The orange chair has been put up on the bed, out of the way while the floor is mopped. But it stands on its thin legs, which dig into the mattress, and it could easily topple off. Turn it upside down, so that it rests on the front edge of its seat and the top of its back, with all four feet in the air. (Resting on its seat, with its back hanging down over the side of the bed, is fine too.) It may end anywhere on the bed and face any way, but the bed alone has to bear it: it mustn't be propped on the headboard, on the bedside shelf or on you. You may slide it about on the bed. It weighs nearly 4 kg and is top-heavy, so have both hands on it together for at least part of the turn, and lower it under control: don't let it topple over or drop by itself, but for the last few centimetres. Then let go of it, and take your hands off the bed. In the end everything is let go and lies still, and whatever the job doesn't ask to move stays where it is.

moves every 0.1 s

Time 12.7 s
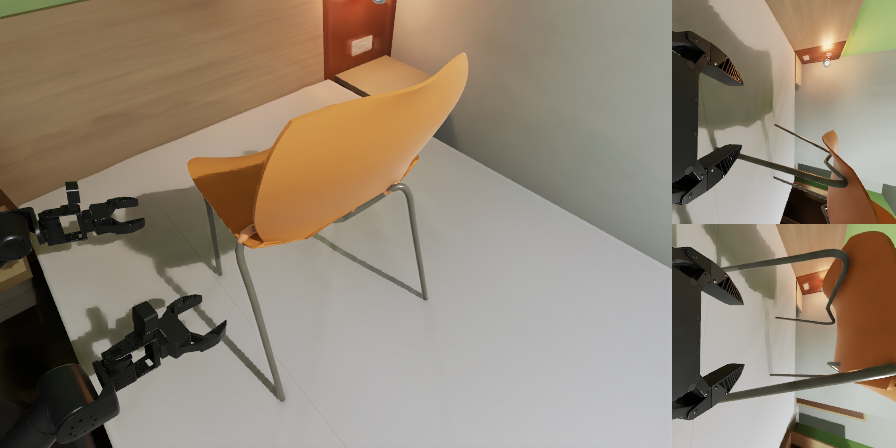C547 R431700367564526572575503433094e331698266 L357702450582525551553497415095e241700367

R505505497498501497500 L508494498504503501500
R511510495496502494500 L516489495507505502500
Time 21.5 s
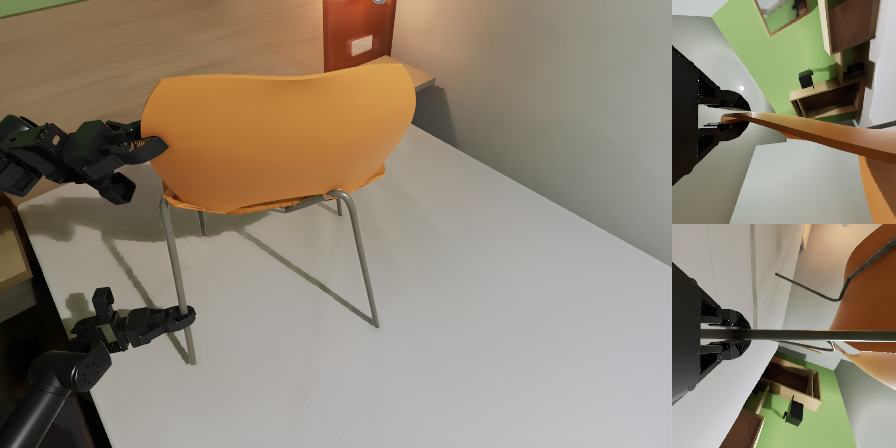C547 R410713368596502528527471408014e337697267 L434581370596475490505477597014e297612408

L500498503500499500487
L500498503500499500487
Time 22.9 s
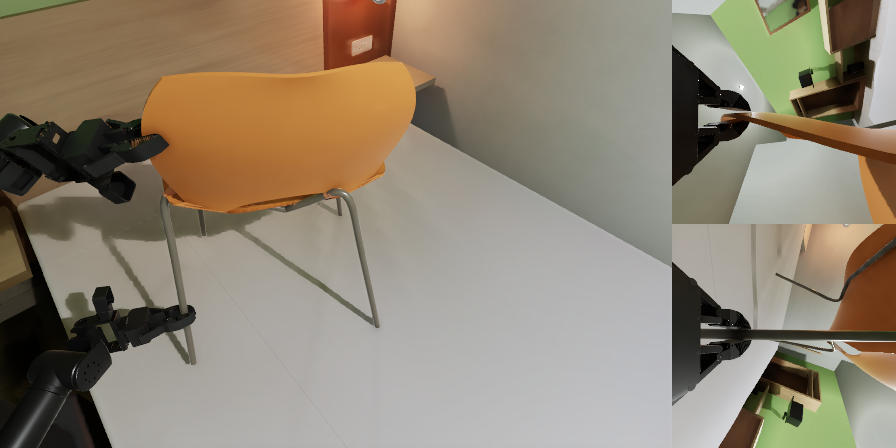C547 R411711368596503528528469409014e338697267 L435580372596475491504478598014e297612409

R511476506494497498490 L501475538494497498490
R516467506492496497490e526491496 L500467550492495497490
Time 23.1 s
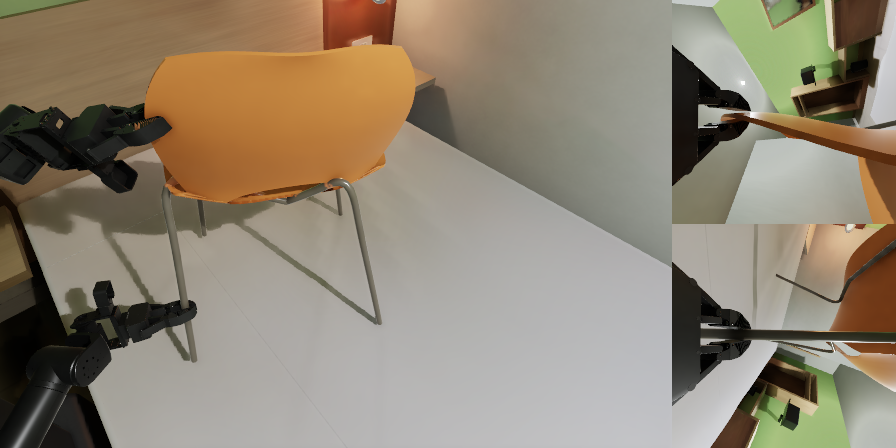C547 R413707369595503531530465411014e342696267 L435576379596474494502483599014e296611409

R522461505490494496490e533488494 L498463561490493495490
R524459505489493495490 L496464563489493494490
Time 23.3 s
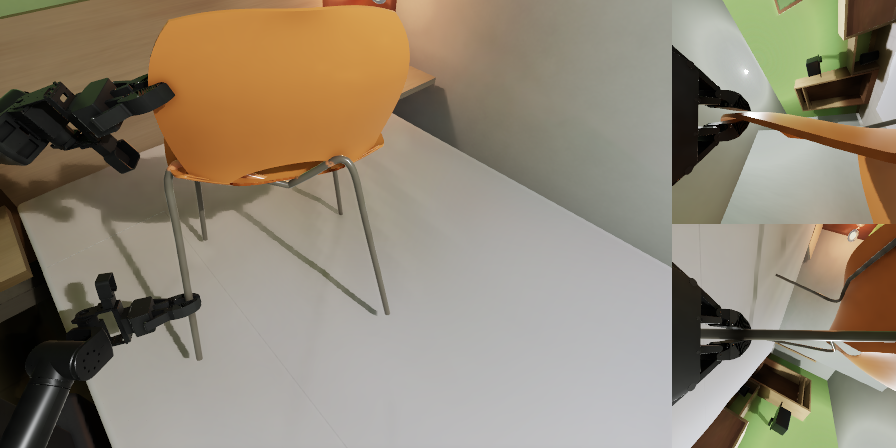C547 R418699371594503535533457416014e349693266 L435568392595470501496490599014e295610409

R527459505489492494490 L493467563488492494490
R530459504489491494490 L492470563488491494490
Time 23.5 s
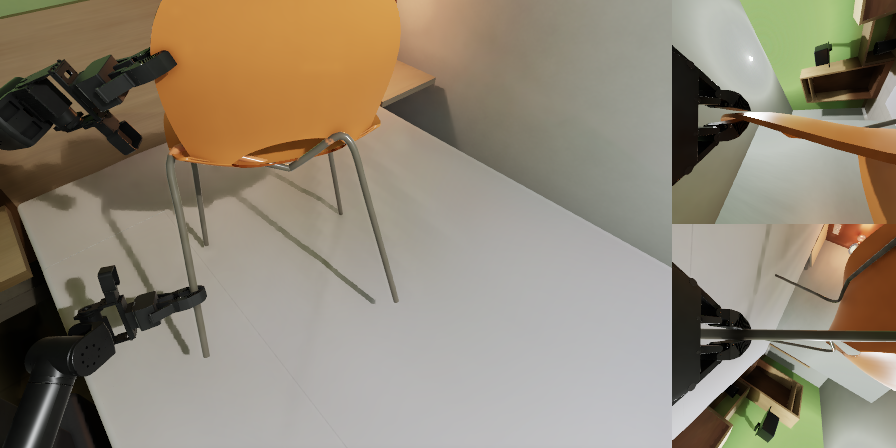C547 R423691372591502540536449422014e356689264 L433562405594467510490499599014e295610410

R531457504488490494490 L487472563488490493490
R529455504488490493490 L484474562488490493490
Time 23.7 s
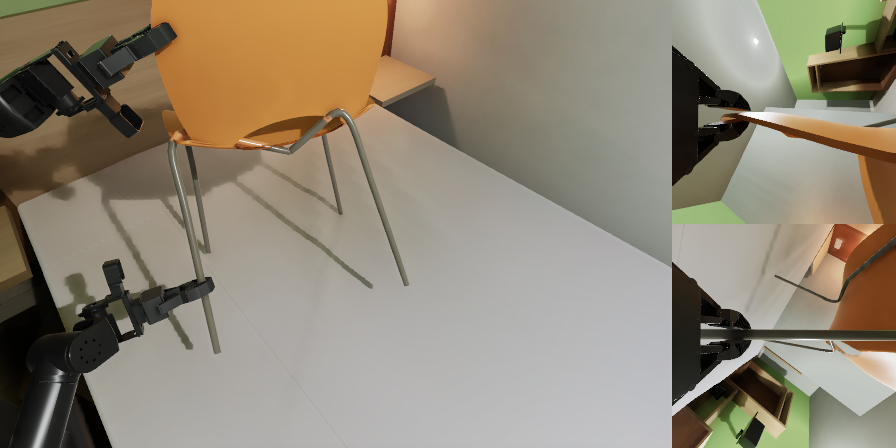C547 R429682373588502547540441429014e364684262 L431557418591464520482509598014e294609410

R529455507487490493490 L480479561488490493490
R529456509487490492490 L477483561487490492490
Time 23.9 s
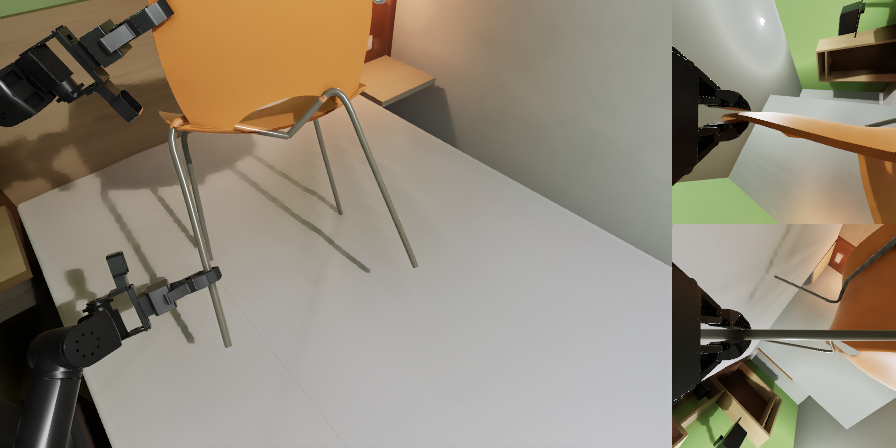C547 R435673375584503554542433439014e372677261 L426553432587462530475519595014e293610411

R526458512488490492490 L472489558488490492490
R524462513488491491490 L469494553488490492490
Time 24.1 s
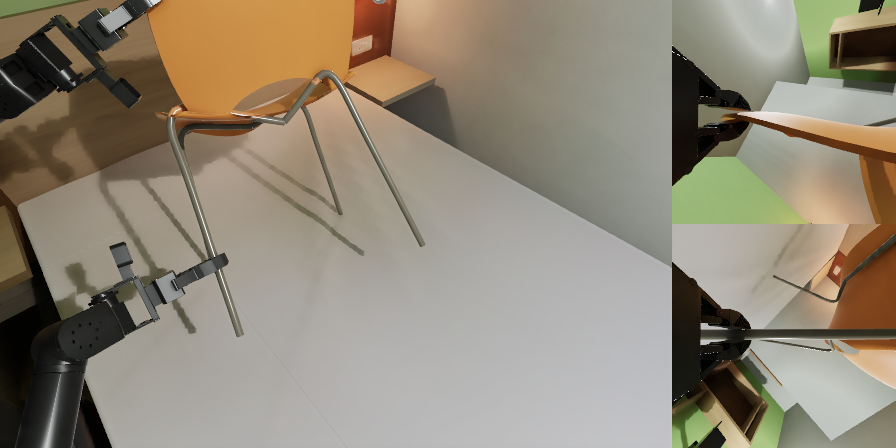C547 R440665378580503561542426448014e379669260 L420550445582460542468529590014e291611413

R519467513489492492490 L465500545490492492490
R515471513489493492490 L464504538491493492490
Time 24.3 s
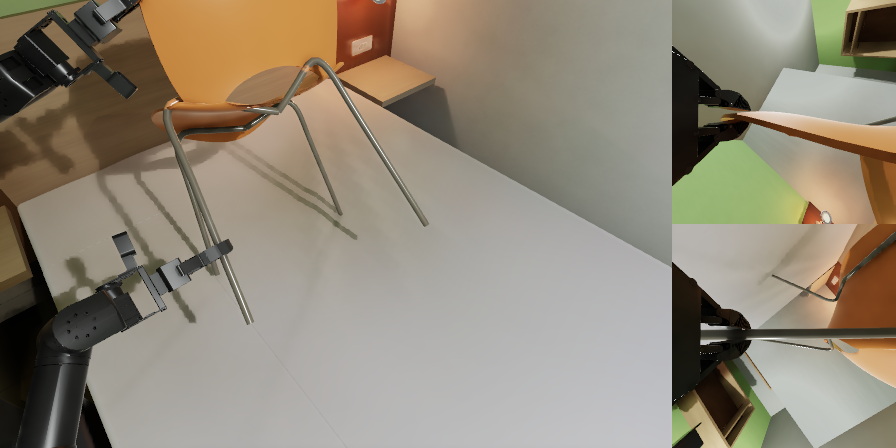C547 R442658382575503566541420456014e383662261 L411551456576459551463538585014e288613416

R511476512490494493490 L465507530492494493490
R509479511491494493490 L466508524493496493490e479512515
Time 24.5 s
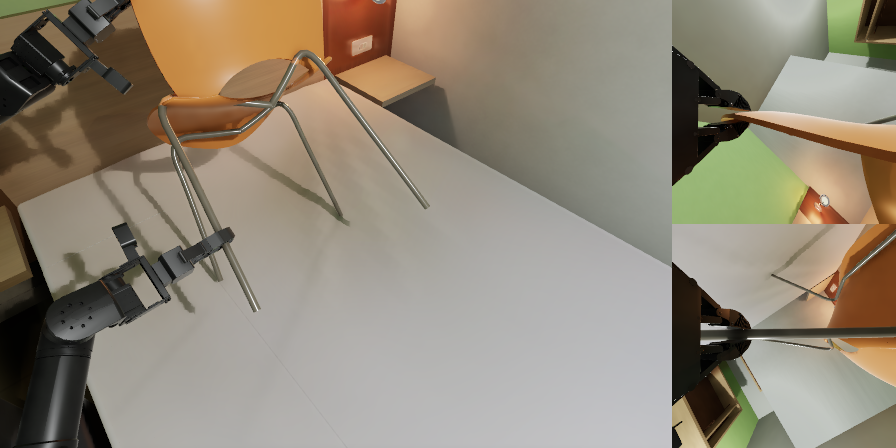C547 R444652385572503569539415464014e386657261 L403552465570459558460546580014e283616420

R507483510492495494490 L469510518494497494490
R506486510492496494490 L471511515495497494490
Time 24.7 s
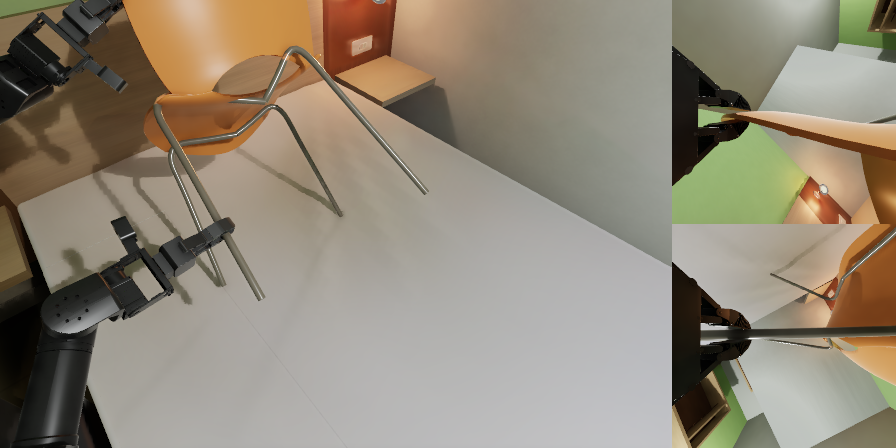C547 R444648387569503573536412470015e388652262 L395555471566460564459552575015e279619423

R504489509492497495490 L473511511495498494490
R503489508493497495490 L475511509495499494490
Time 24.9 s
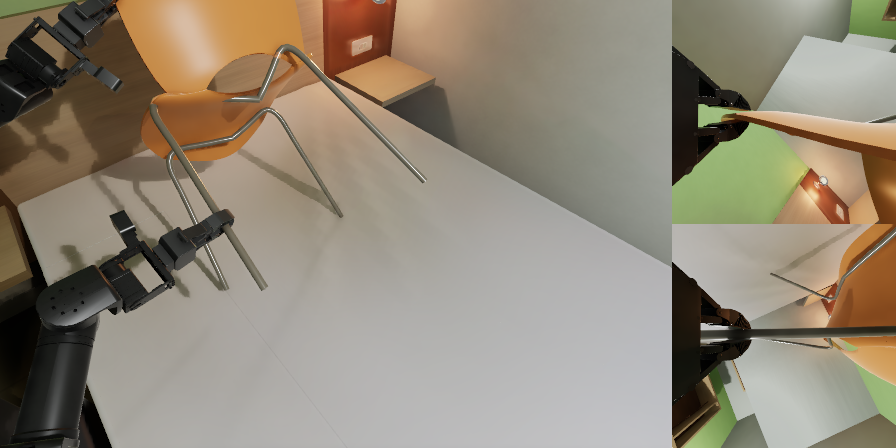C547 R444644390566504575533409475015e390649263 L388558477561460568458557571015e275622425

R502490507493497496490 L477511506496500495490
R501492507493498496490 L478510504497500495490
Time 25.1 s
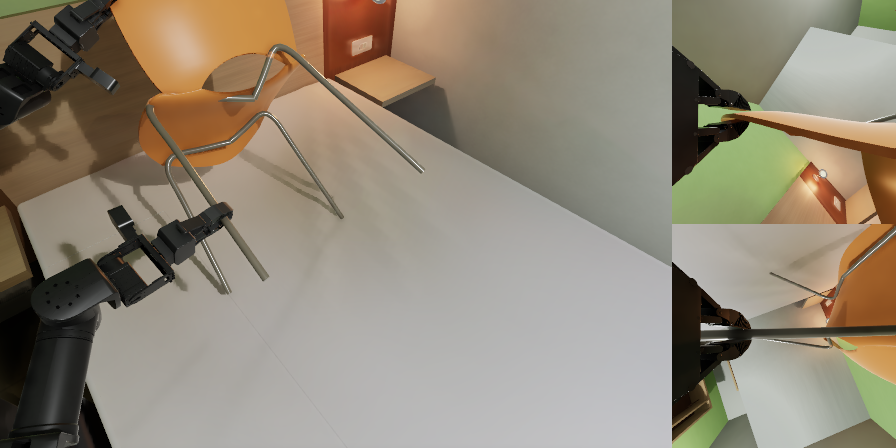C547 R443641392564505576530407480015e391646264 L382562481558462572458561567015e271624426

R500493507493498496490e503493506 L479509503497500495490
R499493507494498496490 L479509501497500495490
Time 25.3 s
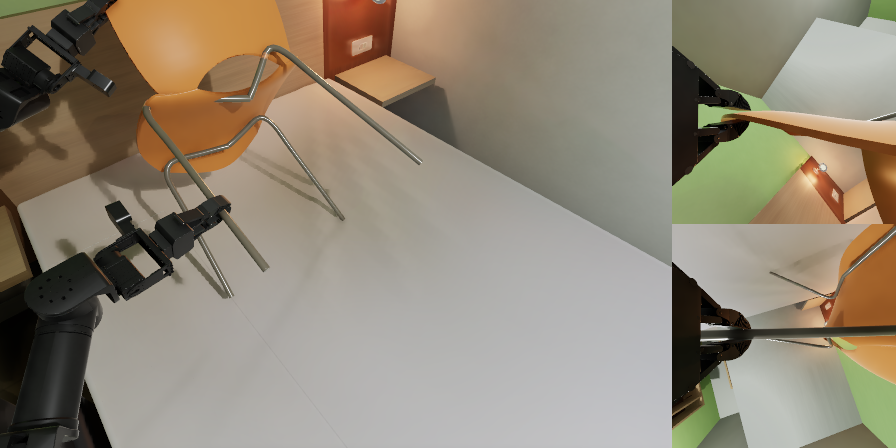C547 R442638394563505578527405485015e391644265 L376565485555463575458565563015e267627428

R497495506494499497490 L479508500497501494490
R496495506494499497490 L480508499497501494490
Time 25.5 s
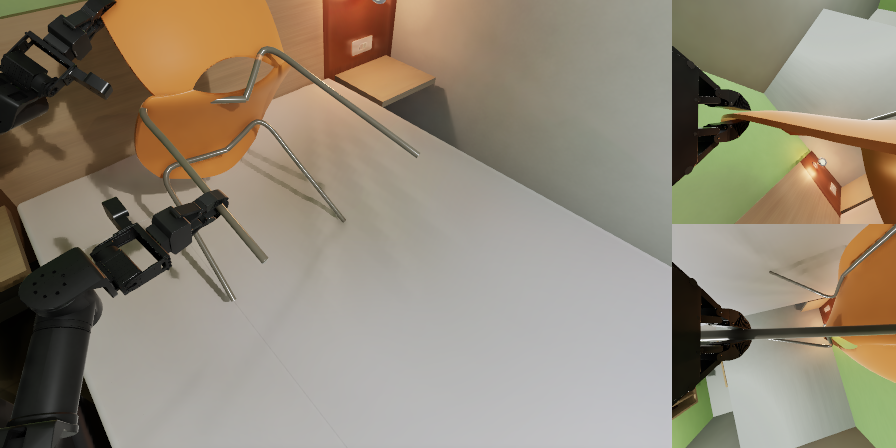C547 R441636395561506579524403489015e392643266 L370569488552465578458569559015e263630428

R494496504494499497490 L480508498498502494490
R492497503493500497490 L481508497498503494490
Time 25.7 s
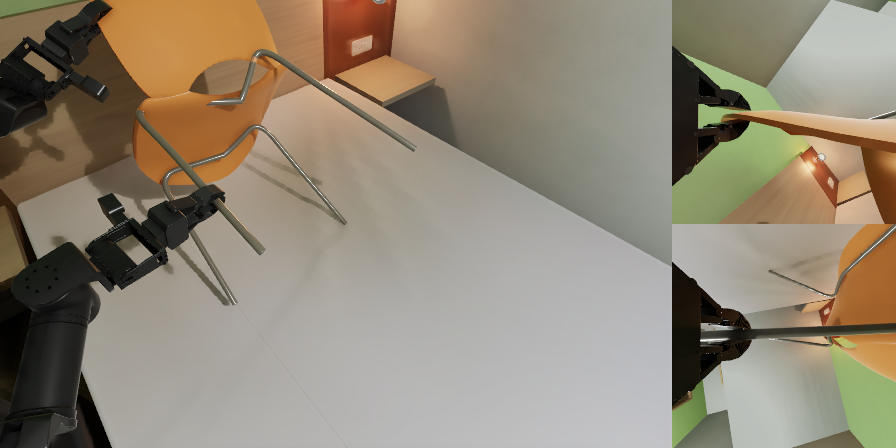C547 R439634396561507579521402493015e393640267 L365574491550467580460573555015e260632429

R491497502493501497490 L482508498498503493490
R491498502493501497490 L483508497498503493490
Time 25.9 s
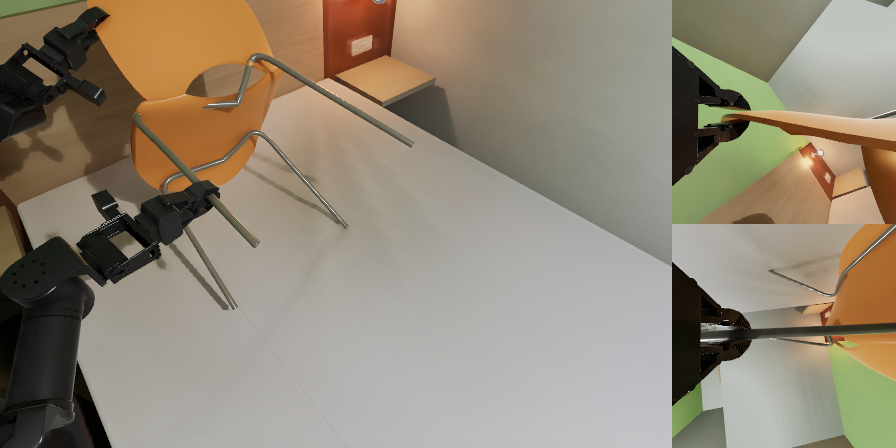C547 R437632397561509579517402498015e393638268 L360579494548469582461577551016e256635430

R490499502494500497490 L483508496499503493490
R490499503494500497490 L483507496499503493490
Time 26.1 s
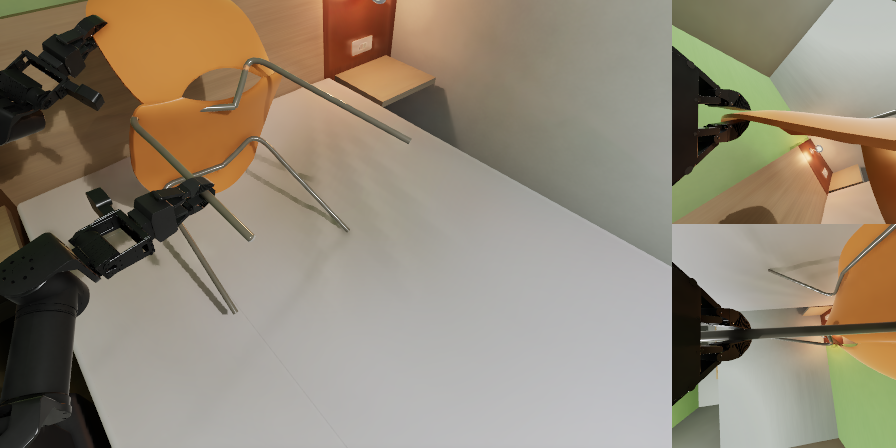C547 R434630398560510579514401501015e393636269 L355584496547471584463580548016e252638430

R490501503493501497490 L484507496499503493490
R491501503493501497490 L484506496499503493490
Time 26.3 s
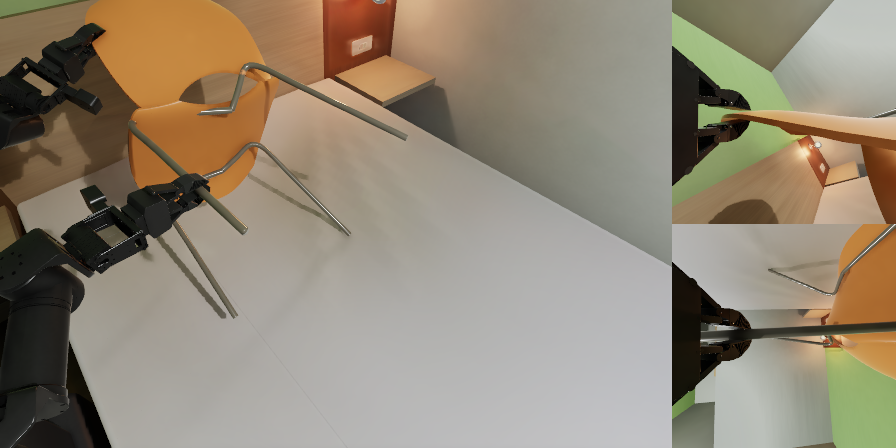C547 R432629399561511579511401506015e394633270 L351590499545474585465583544016e249640429

R492502502494501497490 L485506494500503492490
R493503502494501497490 L486506493500503492490e489516497
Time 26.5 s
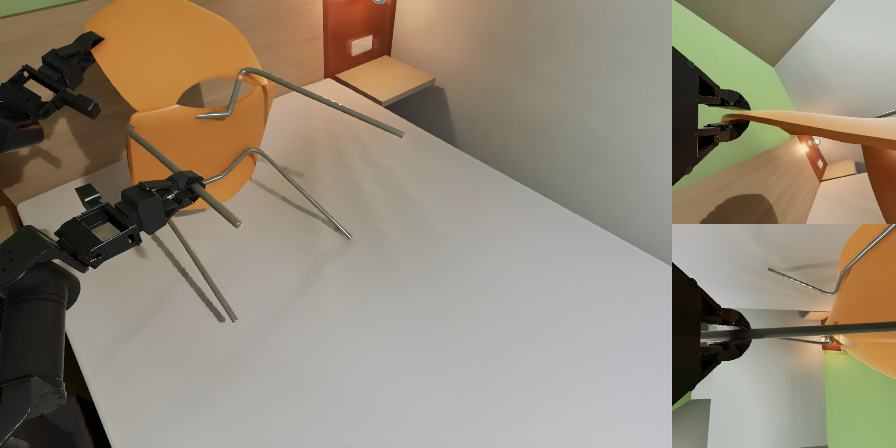C547 R429628400561512579508401510015e394631271 L347596501544476587468586540016e246643429

R494504502494501497490 L487507493501503492490
R495504501494501497490 L488507492501503492490
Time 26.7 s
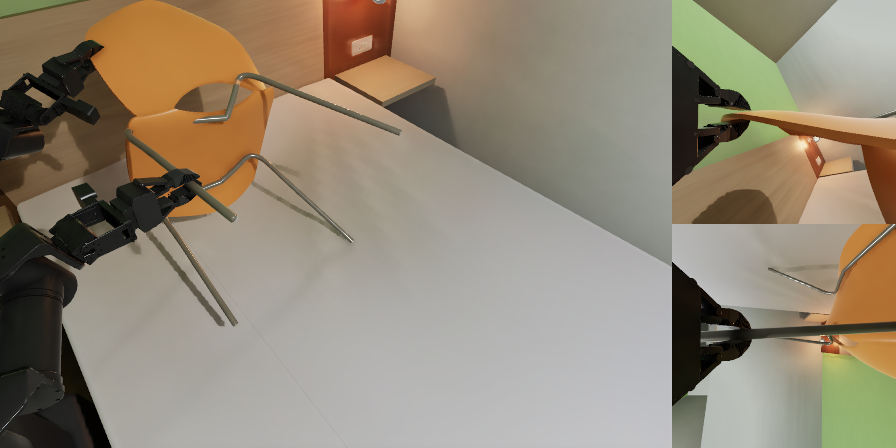C547 R427627400561513579504401513015e394629272 L343602502543478588470588537016e243646428

R495506500494501497490 L489509491501502492490
R496507499494501497490 L491509491501502492490
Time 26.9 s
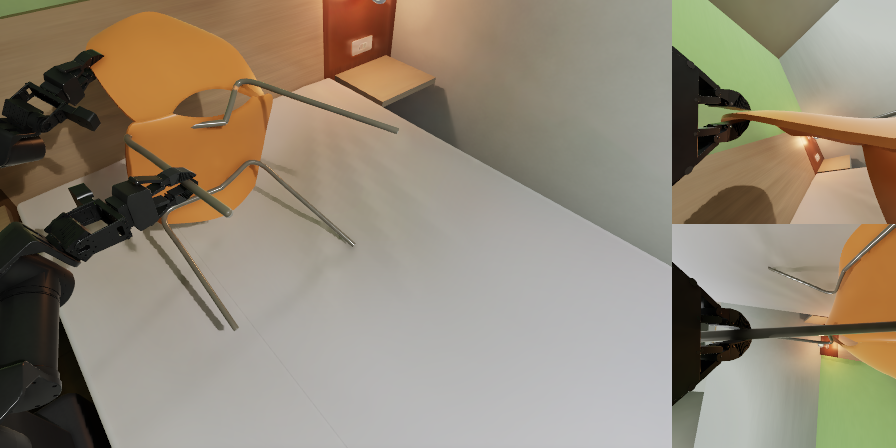C547 R425627401560514578501401517016e394627273 L340608503541480589473590533016e241649427

R495509499494502497490 L492510491501503492490
R495510499495502497490 L492510492501503492490
